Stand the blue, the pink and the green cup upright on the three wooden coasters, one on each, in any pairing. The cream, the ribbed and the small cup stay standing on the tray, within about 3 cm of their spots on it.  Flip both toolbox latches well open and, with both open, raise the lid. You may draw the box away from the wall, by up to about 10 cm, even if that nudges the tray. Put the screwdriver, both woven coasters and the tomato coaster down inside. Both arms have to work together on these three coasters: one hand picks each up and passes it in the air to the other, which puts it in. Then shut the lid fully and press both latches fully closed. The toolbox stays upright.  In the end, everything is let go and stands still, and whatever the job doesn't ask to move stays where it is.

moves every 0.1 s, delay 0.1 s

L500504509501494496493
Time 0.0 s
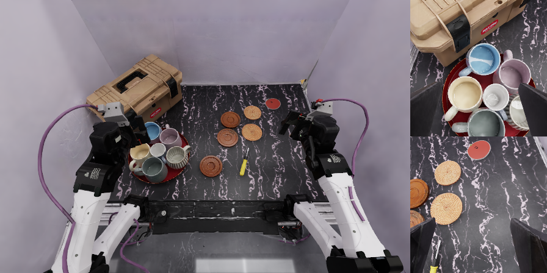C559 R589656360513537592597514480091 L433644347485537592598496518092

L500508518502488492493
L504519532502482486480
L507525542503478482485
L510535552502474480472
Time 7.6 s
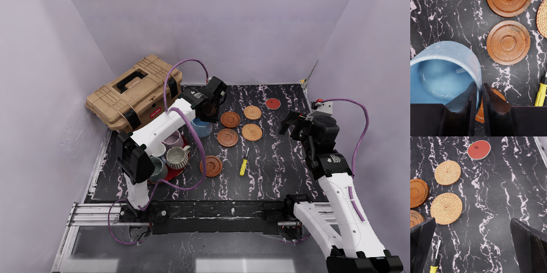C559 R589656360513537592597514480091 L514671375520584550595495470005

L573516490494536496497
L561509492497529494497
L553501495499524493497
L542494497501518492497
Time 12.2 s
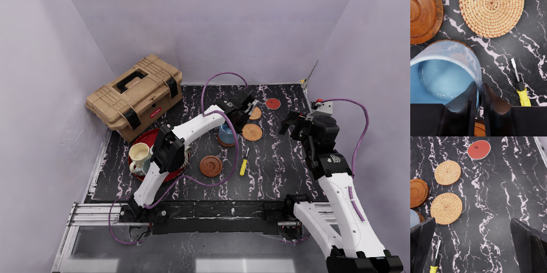C559 R589656360513537592597514480091 L539692374538586534578491438005

L504499500506501495497
L505498500505502495496
L503501499504502497497
L502505497503502498496
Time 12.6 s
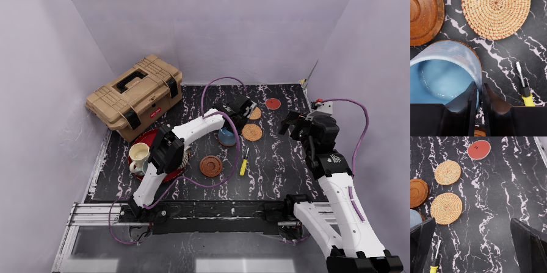C559 R589656360513537592597514480091 L539694374540584537578491438005

L500508496502502500497
L500508495
L499508494
L499508494
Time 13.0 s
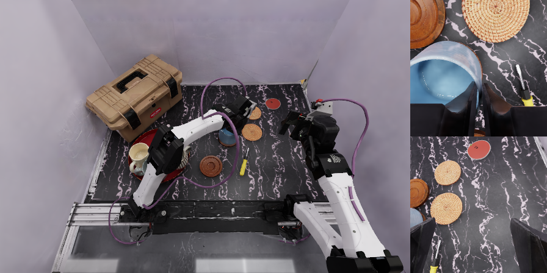C559 R589656360513537592597514480091 L539694375541583538578491438005

L499508494
L499507494500502501514
L499508494500502501513
L499507494500502501511
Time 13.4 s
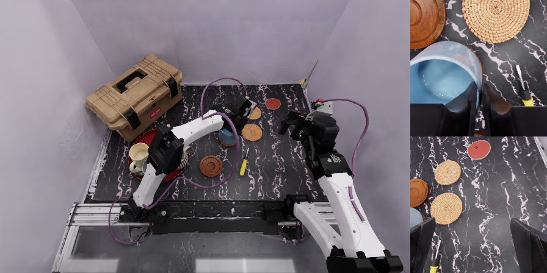C559 R589656360513537592597514480091 L540694375541582539577491437016

L498507494
L498503495
L498500497
L498499498498500500516
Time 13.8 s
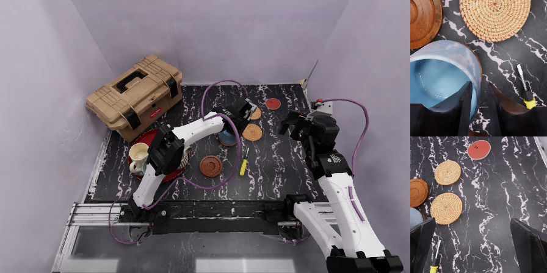C559 R589656360513537592597514480091 L540696374541583539577492436017

L498500498498500500516
L498501498498500500512
L498502498
L498502498
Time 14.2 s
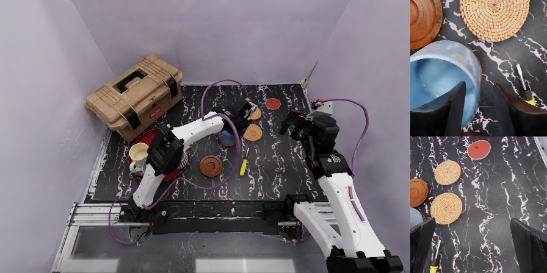C559 R589656360513537592597514480091 L539695374541583539577492436032

L498502498
L498502498
L499502499
L499501499
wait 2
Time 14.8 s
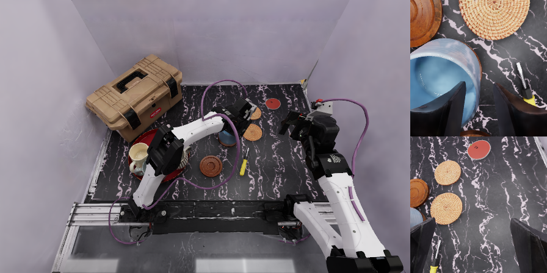C559 R589656360513537592597514480091 L539695373541583538577492436032

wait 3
L495492496498500503500
L490484492496500505500
L491464492496500505500
L495445496
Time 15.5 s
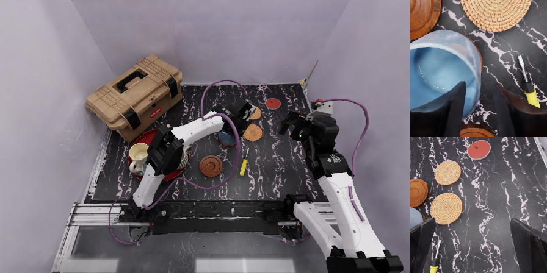C559 R589656360513537592597514480091 L537693371537586535577493436032

L498440502501501499500
L496449504502501499500
L489468507501502500500
L484477511501502501500
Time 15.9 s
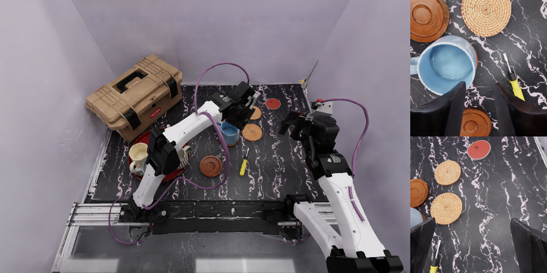C559 R589656360513537592597514480091 L538672372543582539576491435032

L472477521503503500500
L462469529506503498500
L451457536509503496500
L443445539511503493500
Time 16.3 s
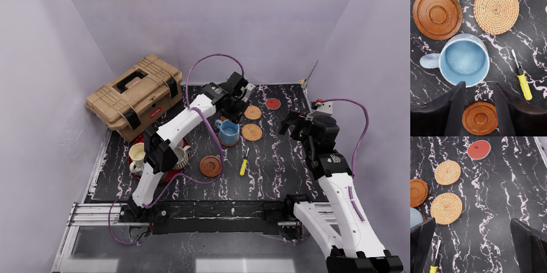C559 R589656360513537592597514480091 L529666379543581540576492435032

L438444541513504492500
L437450543514505492500
L437461545514506493500
L438470547514506493500
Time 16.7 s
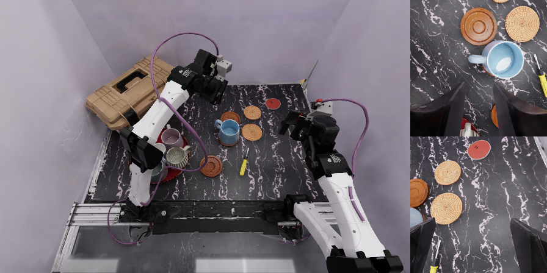C559 R589656360513537592597514480091 L507648392549571550576493436032

L438477550515506493505
L438479551516506492505
L438483553517506492505
L438485554519506492500
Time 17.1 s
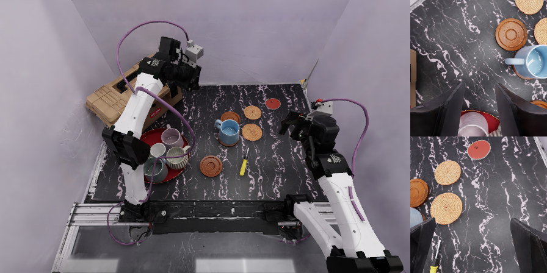C559 R589656360513537592597514480091 L484643406552563557577494436037

L441494552518506492500
L443504550517505493500
L452512545513504495500
L459517541511503496500
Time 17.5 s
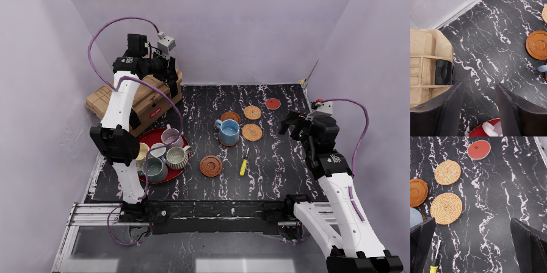C559 R589656360513537592597514480091 L462642418555551566578497437038

L478523534507503497500
L491533528503503499500
L500531521500503500500
L502524517500503500500
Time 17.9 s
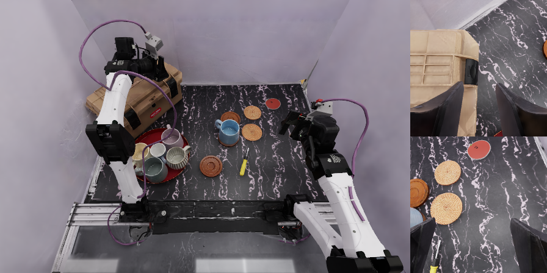C559 R589656360513537592597514480091 L455646424556547568578498438038

L502517514501503500500
L502513513502503500500
L502513512502503500500
L502513512501503500500
